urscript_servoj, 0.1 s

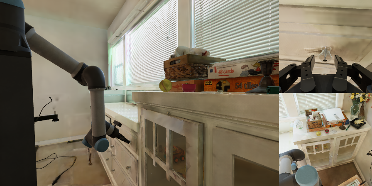R joints -183 32 57 -229 -94 4, 625 84 -371, 76 -11 -64, -15 -99 0, 44. Camera 23 -746 21, 67 74 -3, 74 -67 -2
servoj([-3.1931, 0.5632, 0.9922, -3.9943, -1.6461, 0.0621])
rq_move(123)

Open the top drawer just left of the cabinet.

servoj([-3.1995, 0.5885, 0.9256, -3.9534, -1.6412, 0.0581])
rq_move(122)
